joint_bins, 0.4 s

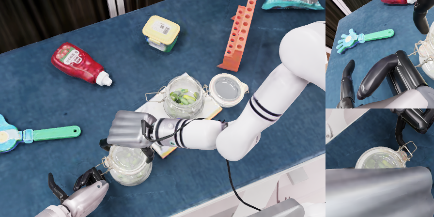R joints 107 -94 7 -96 -5 48 -45, 328 145 101, -27 22 -94, 62 78 1, 88, tips -18 77 136, -29 150 144, -26 81 86, -41 79 74, -58 83 60. L joints -28 -67 0 -81 138 53 80, 337 277 74, 80 15 -59, -13 -91 -41, 103, tips 6 68 145, 15 157 148, 22 81 90, 34 79 73, 52 87 62. Camera -1 195 1030, 40 -16 -90, -38 -93 0

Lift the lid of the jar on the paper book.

128 128 128 128 128 128 128 187 128 128 128 128 128 128 128 128 128 128 128 128 128 128 128 127 138 129 123 129 133 124 255 128 128 128 128 128 128 128 128 128 128 128 128 128 128 128
